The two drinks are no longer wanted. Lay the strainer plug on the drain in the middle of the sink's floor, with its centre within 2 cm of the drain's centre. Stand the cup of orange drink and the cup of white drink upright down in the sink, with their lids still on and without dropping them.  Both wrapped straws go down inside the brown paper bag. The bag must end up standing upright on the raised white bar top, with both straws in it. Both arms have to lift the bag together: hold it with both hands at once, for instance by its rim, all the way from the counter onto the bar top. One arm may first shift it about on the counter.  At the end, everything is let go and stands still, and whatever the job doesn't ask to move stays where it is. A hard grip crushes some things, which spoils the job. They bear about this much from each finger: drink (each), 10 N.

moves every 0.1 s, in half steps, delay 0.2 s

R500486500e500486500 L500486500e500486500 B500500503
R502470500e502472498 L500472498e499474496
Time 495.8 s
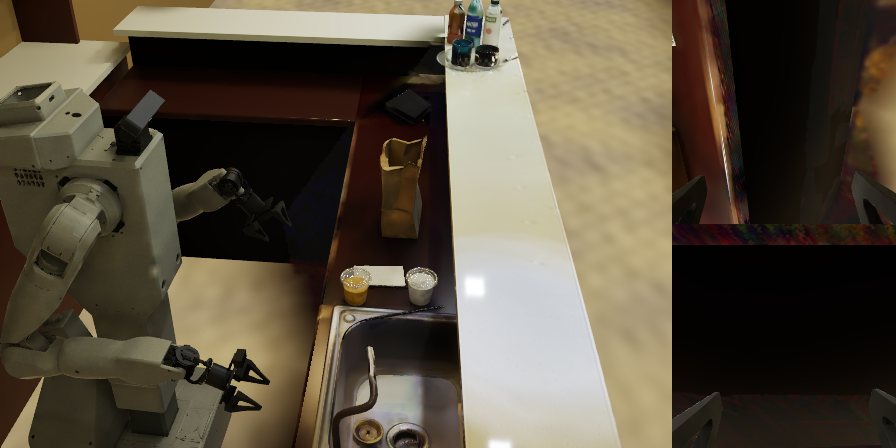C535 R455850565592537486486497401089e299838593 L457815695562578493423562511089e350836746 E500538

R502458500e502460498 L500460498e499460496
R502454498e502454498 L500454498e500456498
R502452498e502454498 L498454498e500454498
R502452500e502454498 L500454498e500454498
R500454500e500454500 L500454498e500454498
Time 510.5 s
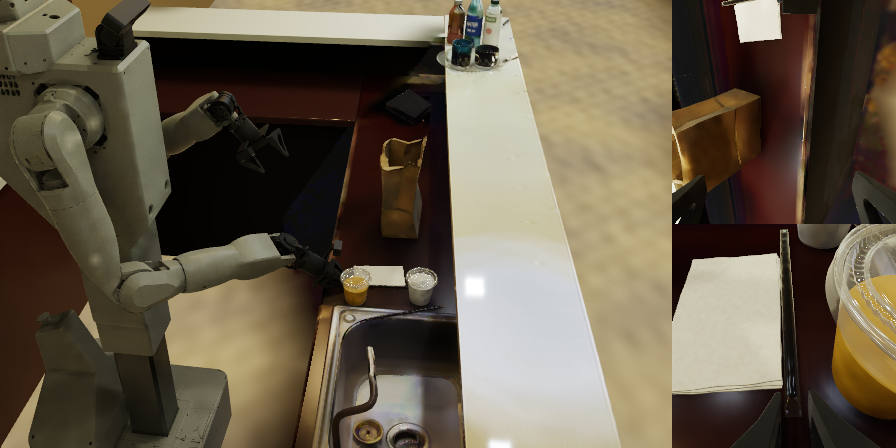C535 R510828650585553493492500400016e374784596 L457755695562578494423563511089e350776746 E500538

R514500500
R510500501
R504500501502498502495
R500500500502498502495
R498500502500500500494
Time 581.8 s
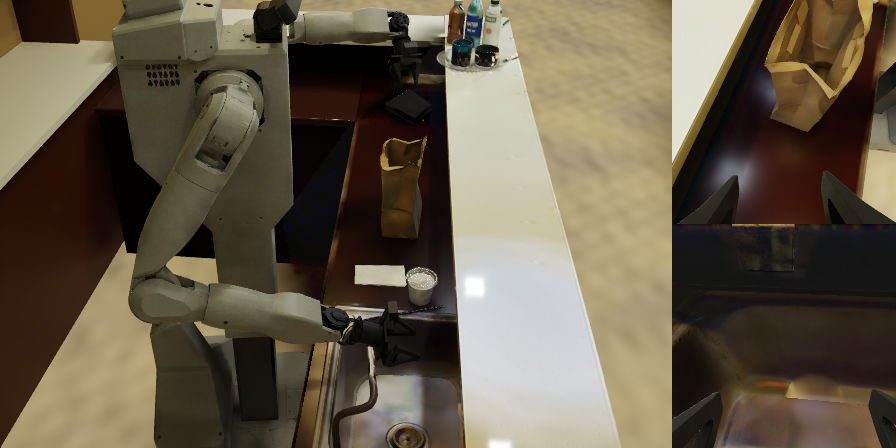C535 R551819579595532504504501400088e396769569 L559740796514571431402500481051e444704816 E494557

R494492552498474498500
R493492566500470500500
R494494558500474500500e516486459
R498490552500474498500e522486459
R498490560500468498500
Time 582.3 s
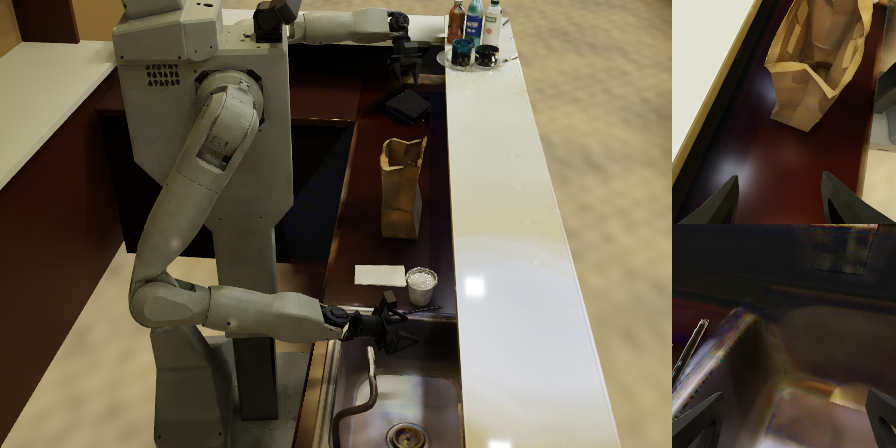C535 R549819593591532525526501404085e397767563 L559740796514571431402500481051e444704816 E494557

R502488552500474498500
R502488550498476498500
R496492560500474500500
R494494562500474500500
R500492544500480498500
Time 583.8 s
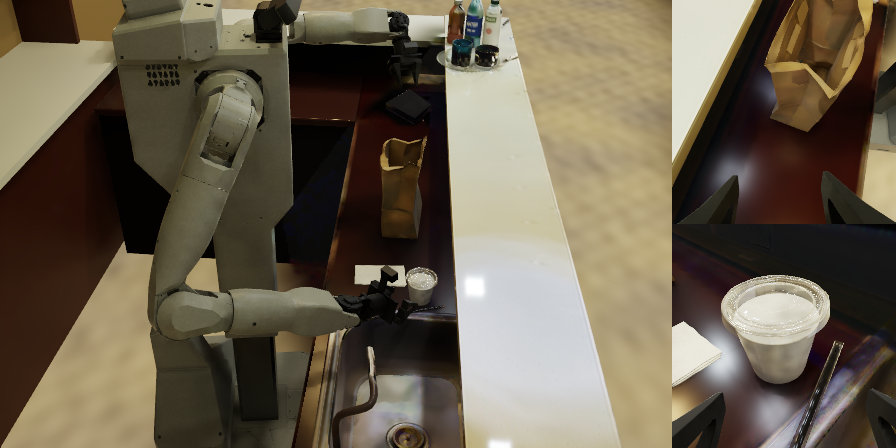C535 R547816622572531562566500425085e411766551 L559740796514571431402500481051e444704816 E494557

hold
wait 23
R515502519
R527506537500498500500
R540506545
R545502538
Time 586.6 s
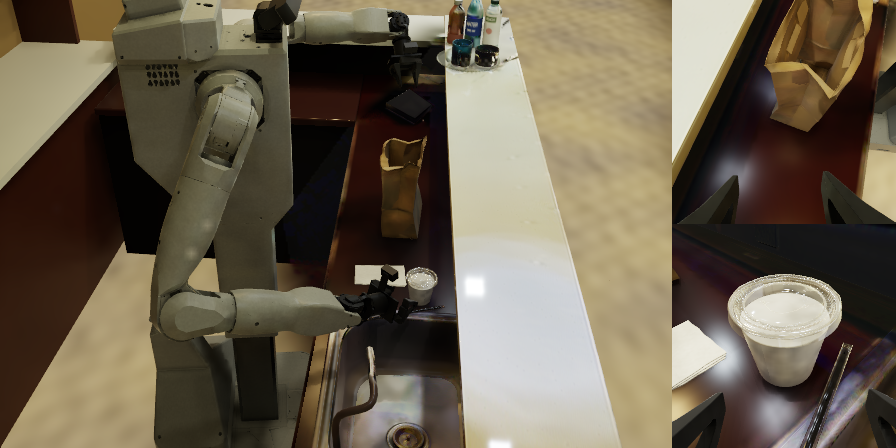C535 R548818626570532564567500426085e413768552 L559740796513571431402500481051e444704816 E494557

R543506532502502498495
R537508525500502498495
R527504521
R521502515
R520502511
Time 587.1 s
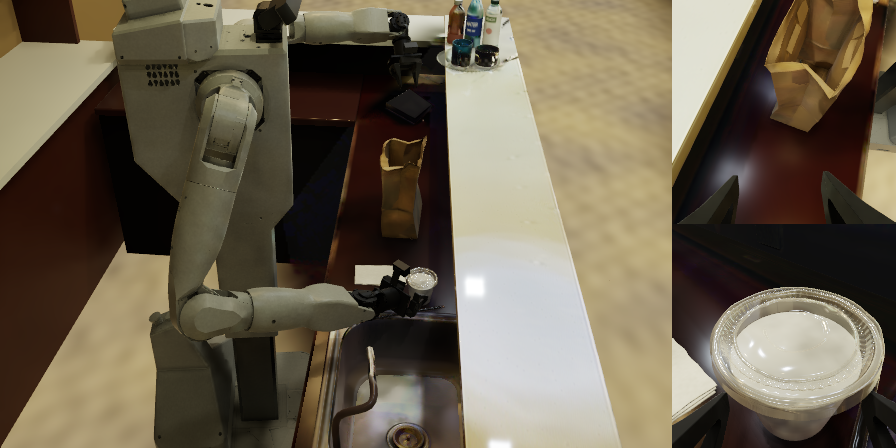C535 R556820633570530564567500426080e420773559 L559740796513571431402500481051e444704816 E494557

R518502511
R514502511
R512500510502500500495
R512502508500500500495
R514500507500502500495
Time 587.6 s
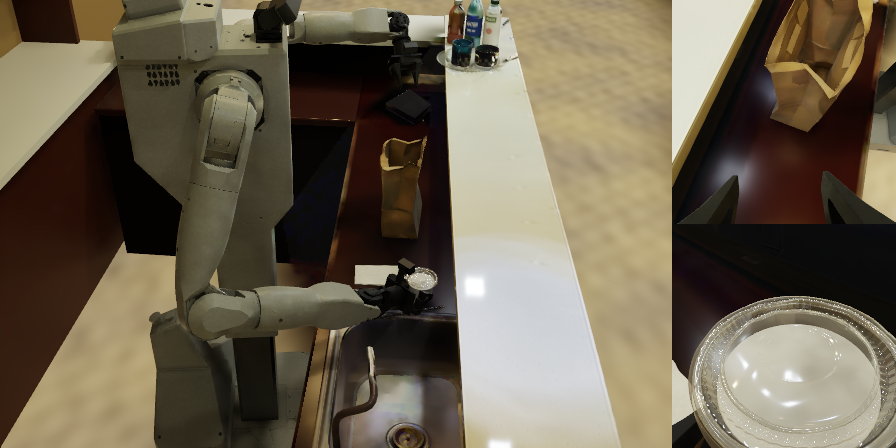C535 R560822637570530564567500426078e424775562 L559740796513571431402500481051e444704816 E494557

R510498508500502500495
R506496506500500500495e508498498
R502498500500500500495e506494494
R500498500500500500495
R500498498500500500495
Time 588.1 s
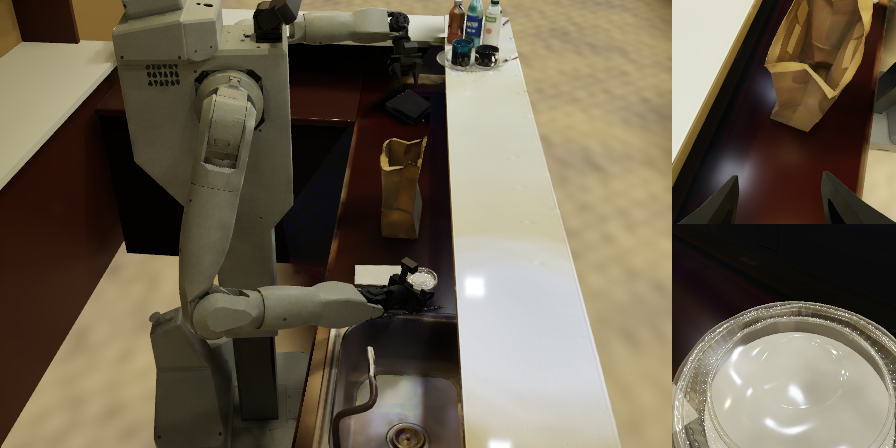C535 R561822638571530564567499426069e426776563 L559740796513571431402500481051e444704816 E494557

R500498498500502502495
hold
hold
hold
hold
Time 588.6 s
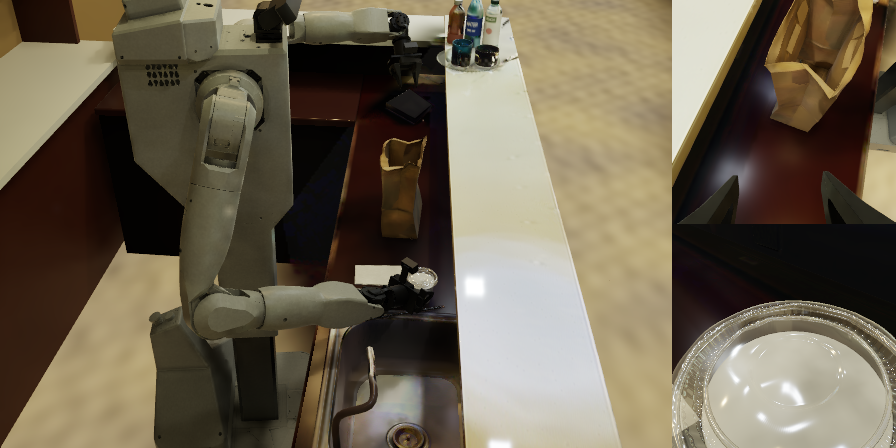C535 R561822638571530564567500426065e426776563 L559740796513571431402500481051e444704816 E494557

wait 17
R500496500
R500496500
hold
hold
hold
hold
hold
hold
R499474478500496500500
R498448458
R498450436500492498500
R501460426502490494500
R497480430502488496500
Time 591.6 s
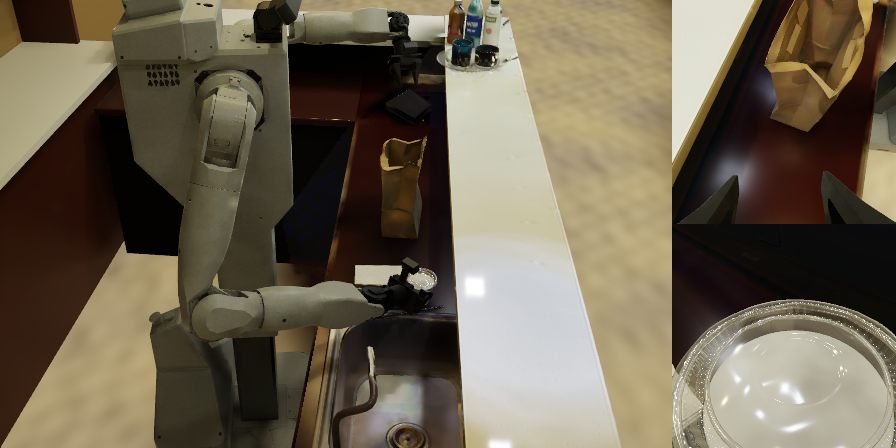C535 R560818631569533565568501427064e426773557 L559740796514571431402500481051e444704816 E494557

R501482428502490496500
R501486428502490496500e512462444
R501486426502490498500e514460441
R502486448500492498500
R506490448500492496500
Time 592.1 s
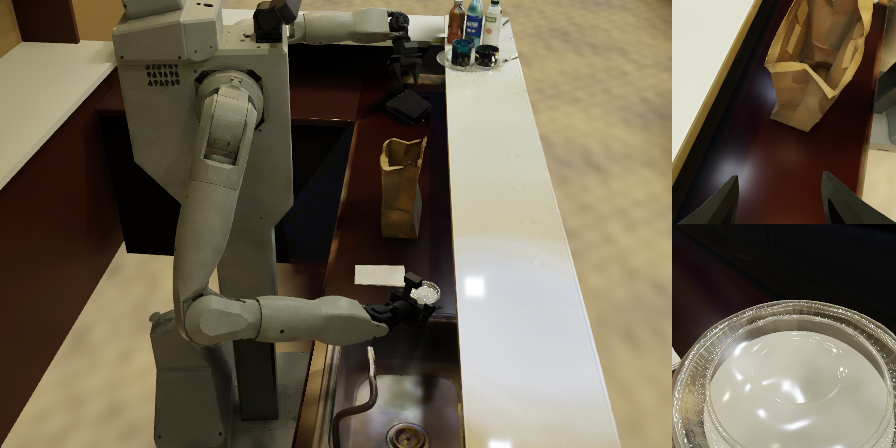C535 R560818614563532571574502433064e427766545 L559740796514571431402500481051e444704816 E494557

R506494444504490496500
R507500432502488498500
R512494446500494496500
R524504453500494494500
R527516463504490494500
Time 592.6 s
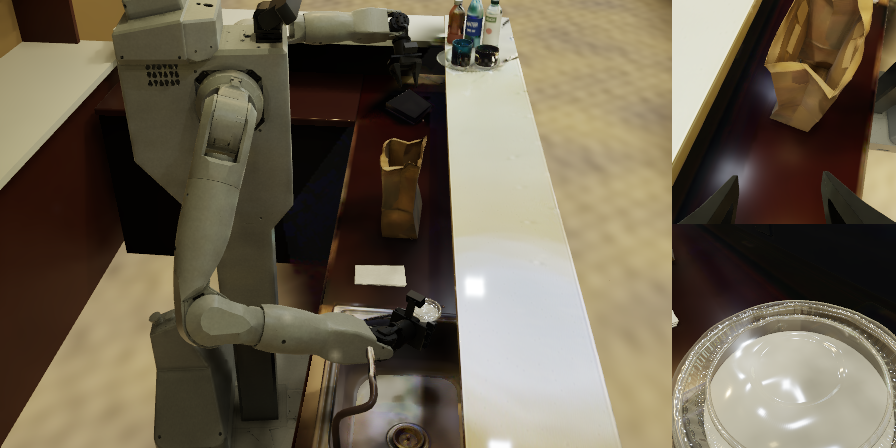C535 R559820601558533574578502438064e430762539 L559740796514571431402500481051e444704816 E494557

R532532457504490496500
R525520469502496496500
R528524489502496496500
R532532503504492494500
R542548500504494494500
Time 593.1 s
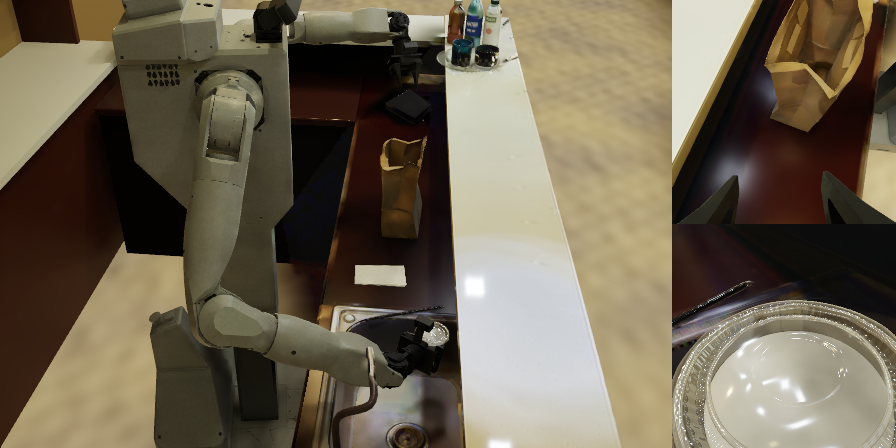C535 R563829591554533577582501442064e437763539 L559740796513571431402500481051e444704816 E494557

R532528501e547512522
R528530505502496496500e547510522
R534534501502494496500
R546548490
R536524501
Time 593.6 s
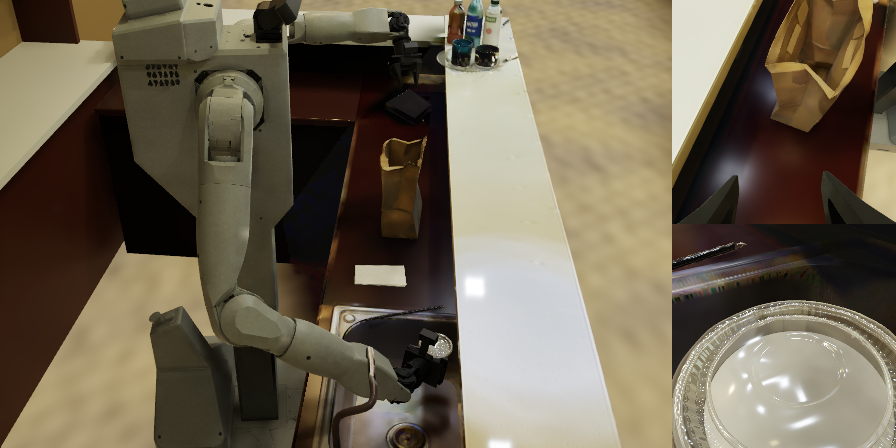C535 R568844590550533580585502447064e448768547 L559740796513571431402500481051e444704816 E494557

R525526513504496494500
R518540511504494494500
R522552505
R520528507
R518514511
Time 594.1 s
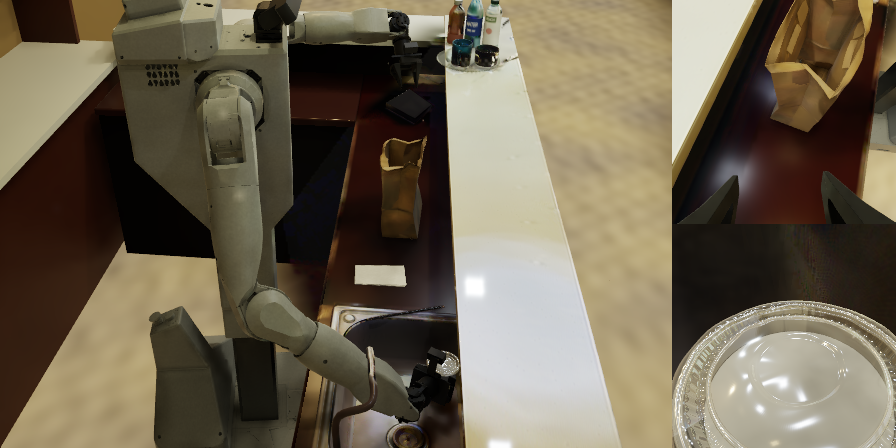C535 R572856589550533580585501447064e459771556 L559740796513571431402500481051e444704816 E494557

R516512509
R514516505
R510514506
R508504506
R510496510
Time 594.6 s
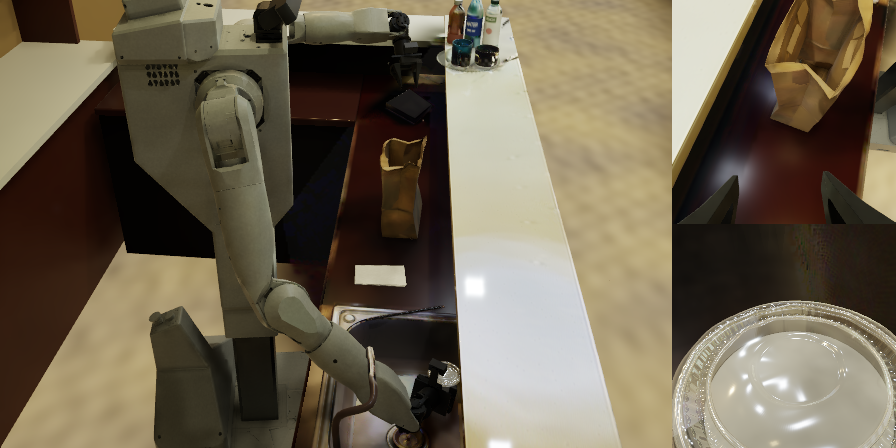C535 R573865589550532580585501447064e469773564 L559740796513571431402500481051e444704816 E494557

R510496510
R508502506
R508504506
R510504508
R506502510
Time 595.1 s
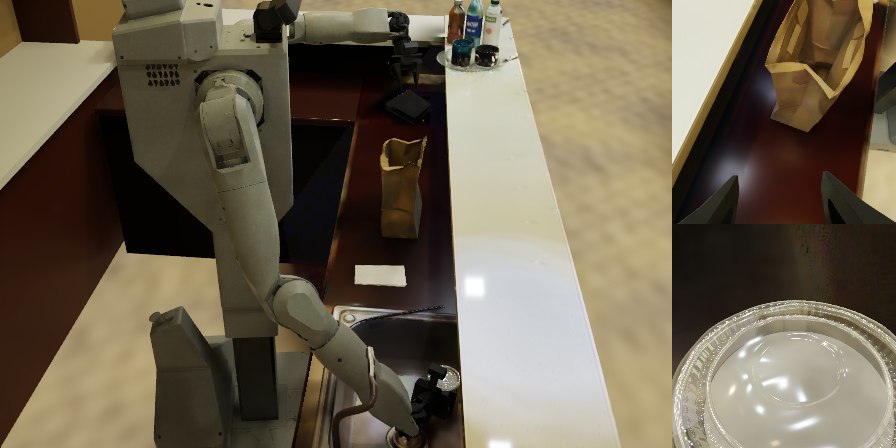C535 R574867589550531581585500447064e473773567 L559740796513571431402500481051e444704816 E494557

R502500508
R500498506
R498498504
R498496504
R498496504
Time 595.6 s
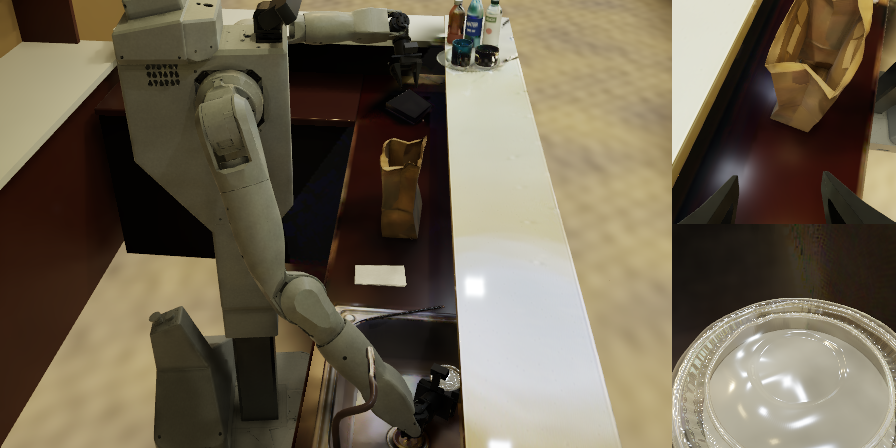C535 R576868589551530581585500447064e477773570 L559740796513571431402500481051e444704816 E494557

R498498504
R500496502
R498496504
R498498502
hold
R500496502
hold
hold
R502494500
R502494498
R502496500
R502496500
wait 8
R500496500500500500526
R500496500500500500526
R500498498500500500517
hold
hold
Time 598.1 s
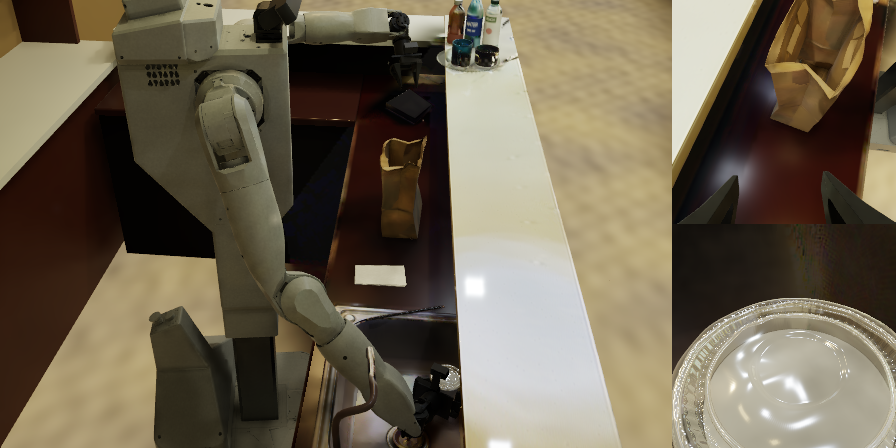C535 R576868590550530581585500447088e477773570 L559740796513571431402500481051e444704816 E494557

hold
hold
R487490480
R474482459
R466470445
R455472432
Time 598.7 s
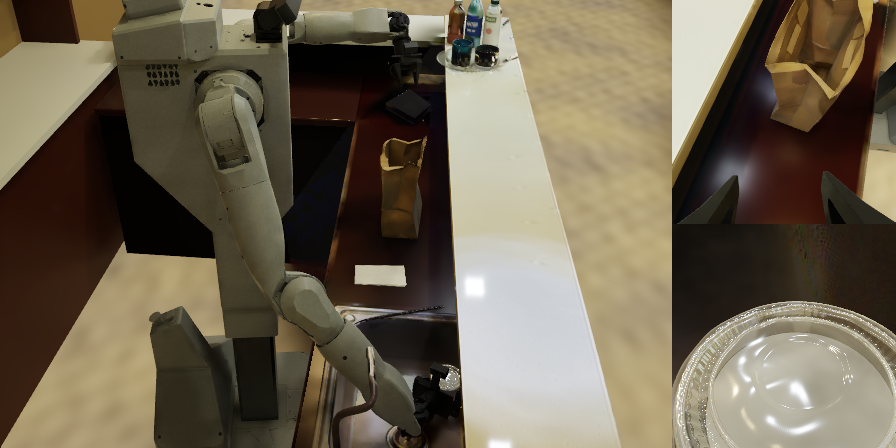C535 R576866590550529582585499448089e475772569 L559740796513571431402500481051e444704816 E494557

R462442449
R477410473
R484394493498504500500e401464409
R480424497e428470435
R474426499498506502500
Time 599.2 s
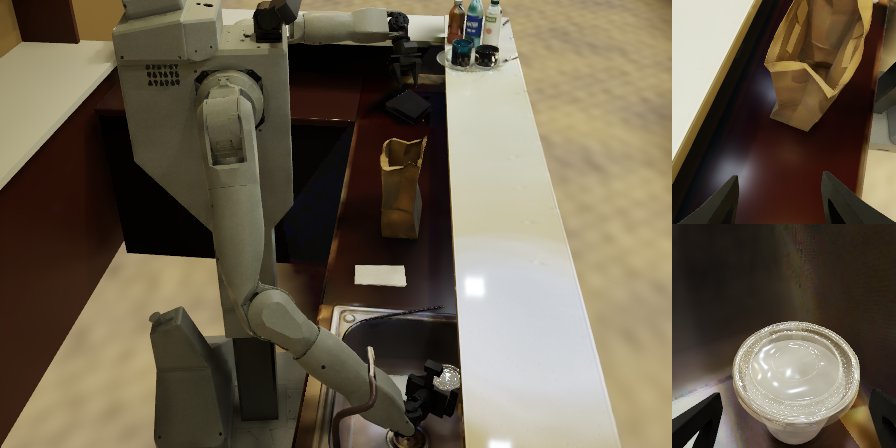C535 R570853581551530581585500447089e459770553 L558740796514571431402500481051e444704816 E494557

R480454499500506502500
R470454513502508502500
R472464509498514502500
R465442527500516502500
R467454519500512502500
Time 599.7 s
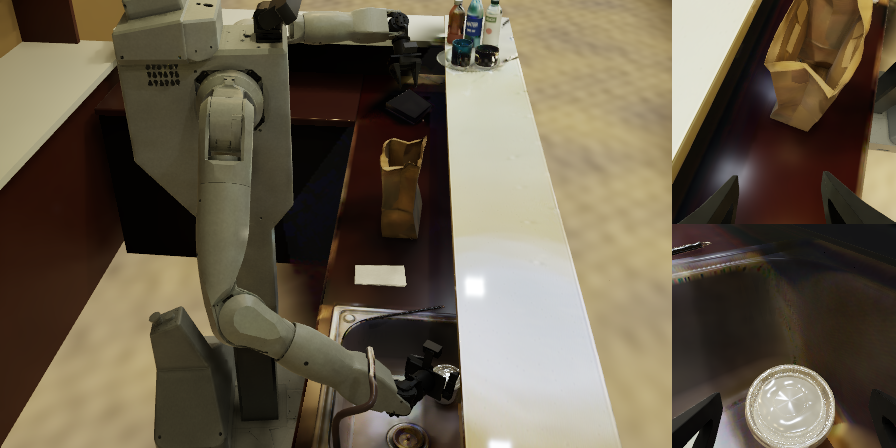C535 R568836582558530576579499439089e443764541 L558740796514571431402500481051e444704816 E494557

R459456519500516504496
R463466517498516504500
R457450532500518504500e437464472
R457464528500516504500e447466476
R443474532498516506495
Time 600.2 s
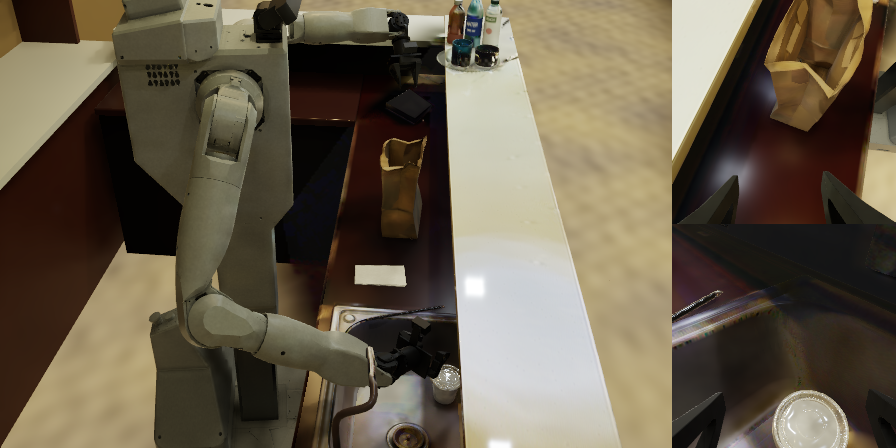C535 R563825585569530566570499428085e430759536 L558740796514571431402500481051e444704816 E494557

R437484534494520510495
R426486545496522512495
R445492536498510508495
R447500534498510508495
R443502530494518508495
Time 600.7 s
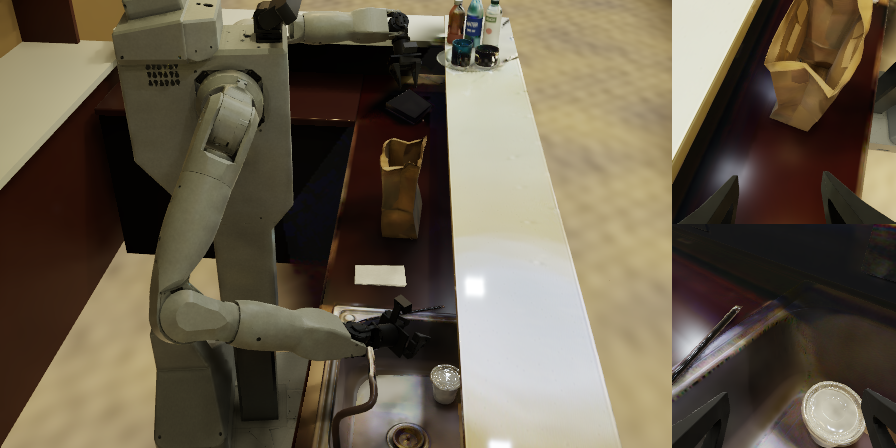C535 R552818593577536553556501417078e416754533 L558740796514571431402500481051e444704816 E494557

R436488544496520508495
R447496538500510508495
R445504534498512510495
R445502530494518510495
R441490538496520508495
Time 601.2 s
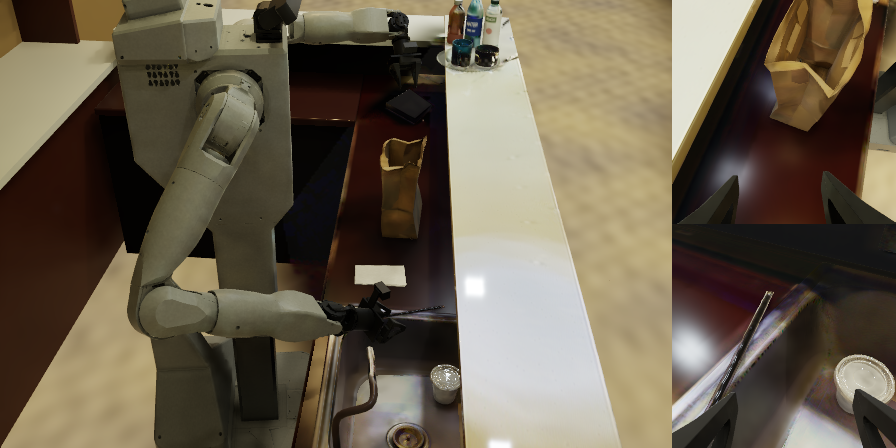C535 R538820601580544540544502410068e403753538 L558740796514571431402500481051e444704816 E494557

R451492536500512506495
R455502528498510506495e474490511
R465500519496510506495e482490505
R469496515496508506495
R477490515498508504495
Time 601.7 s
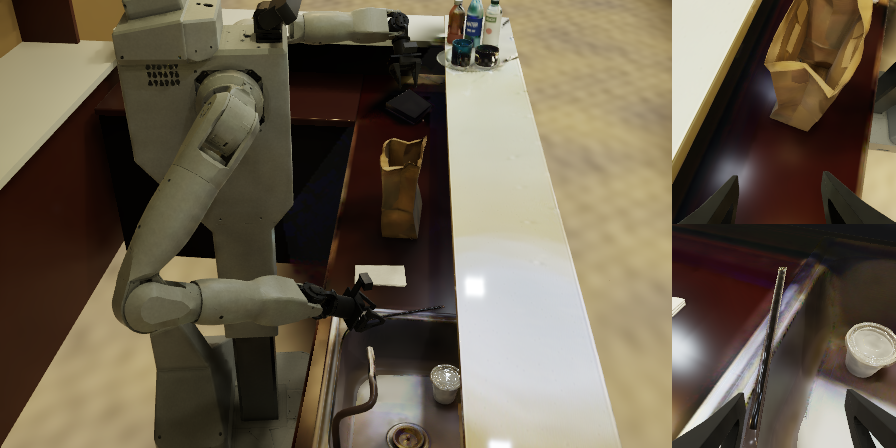C535 R528819608582549530533502406059e395753543 L558740796514571431402500481051e444704816 E494557

R477498515500506504495
R480500513500504502495
R482498511498504502495
R484496509498504502495e498492494
R484496511498504502495e502490492
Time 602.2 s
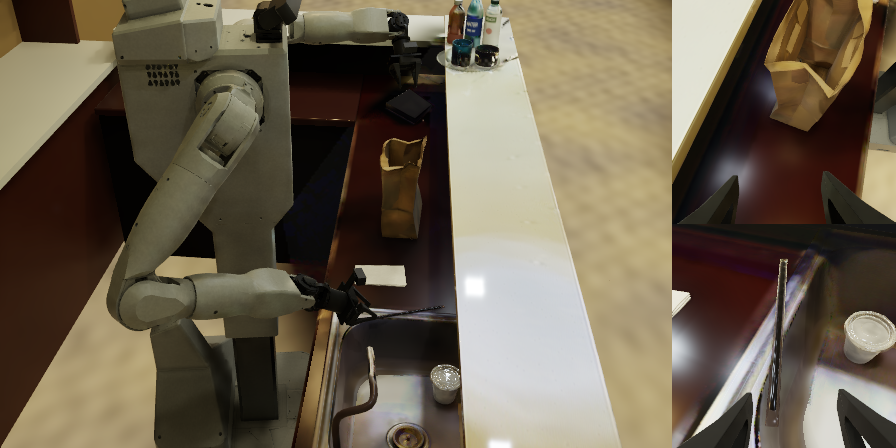C535 R524818610583551524527500404050e391752545 L558740796514571431402500481051e444704816 E494557

R484496511500504502495
R492496502500502502495
R494496502500500502495
R496498500500500502495
R498498500500500500495
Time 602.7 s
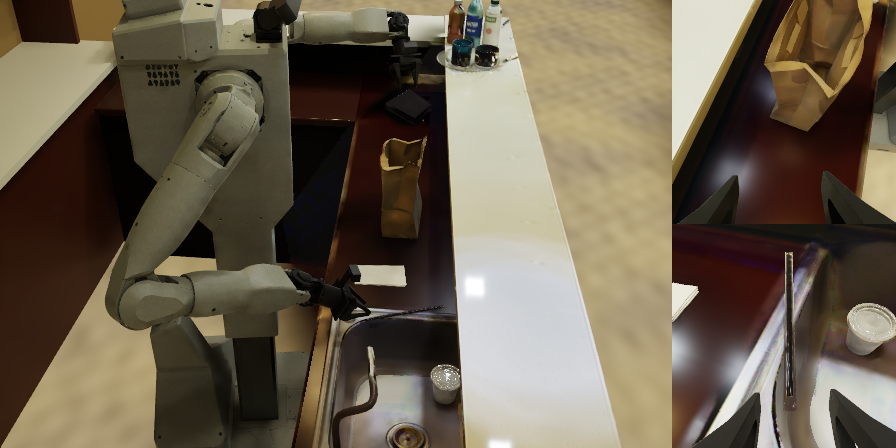C535 R521818612582552521525500403040e391752545 L558740796514571431402500481051e444704816 E494557

R496498500500500500495
R496498500500500500495
hold
hold
hold
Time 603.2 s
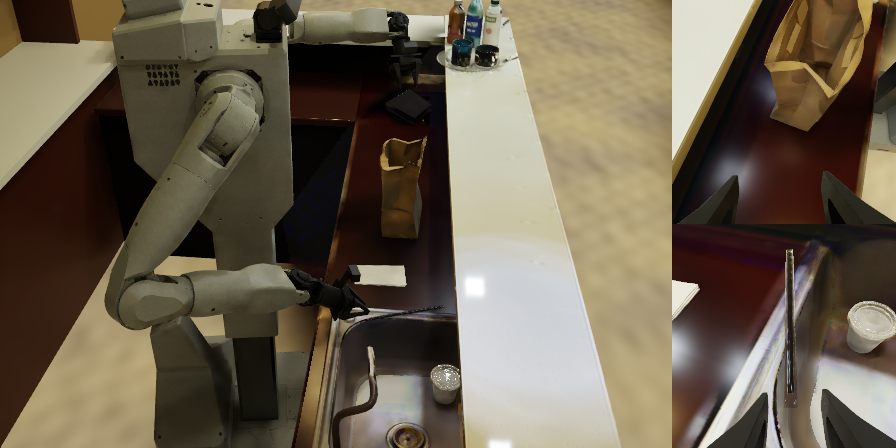C535 R520819612582553521525500403031e390752545 L558740796514571431402500481051e444704816 E494557

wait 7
R504502500
R508506502
R512508504
R514510502500502500500
R516508503
R514506504e520506495
R512508504500502500495e522504493
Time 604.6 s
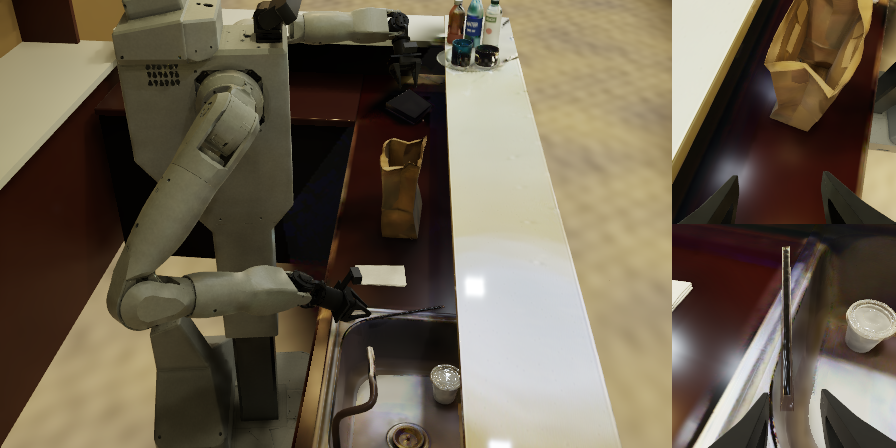C535 R522820612583553520524500403031e391753546 L558740796514571431402500481051e444704816 E494557

R514506502500502500495
R516508499
R514508502
R514508502
R512508504
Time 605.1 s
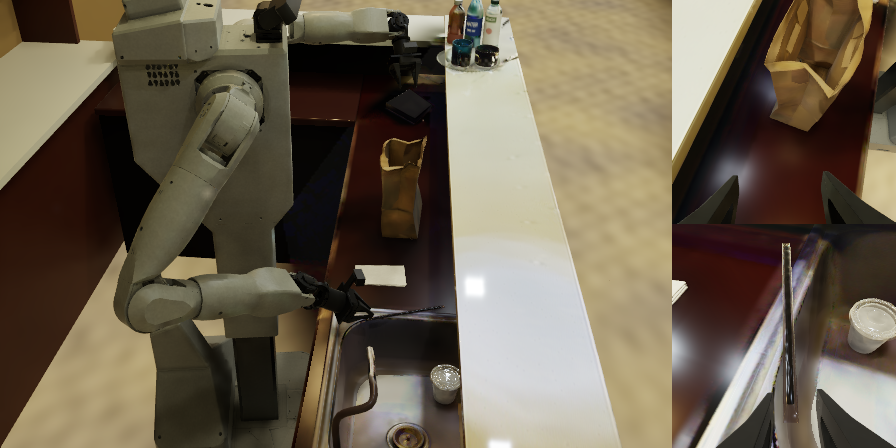C535 R524823613583553520523500403026e394755546 L558740796514571431402500481051e444704816 E494557

R512508504
R512508504
R512510504
R512510504500502500500
R510508504
